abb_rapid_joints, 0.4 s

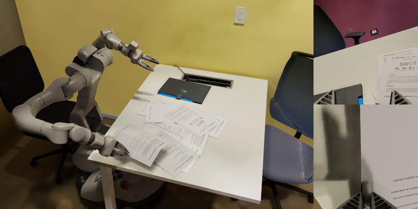R joints -153 -71 89 -101 -27 69 25, 383 -360 66, 48 52 -71, 18 73 66, 8. L joints 128 40 -137 -168 -158 63 36, 304 280 252, 92 -2 -38, -13 -96 -26, 65. Camera 932 -1404 1175, -28 78 -56, 94 34 0
T_ROB_R: MoveAbsJ [-152.5,-71.5,88.8,-101.0,-26.7,68.9,24.9], vmax, fine, tool0;
T_ROB_R: g_MoveTo 7.6;
T_ROB_L: MoveAbsJ [127.5,40.3,-136.6,-167.7,-157.6,62.9,36.3], vmax, fine, tool0;
T_ROB_L: g_MoveTo 65.4;

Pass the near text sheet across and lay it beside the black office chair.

T_ROB_R: MoveAbsJ [-155.6,-70.1,93.7,-102.5,-19.5,67.6,30.6], vmax, fine, tool0;
T_ROB_R: g_MoveTo 0.0;
T_ROB_L: g_MoveTo 66.0;
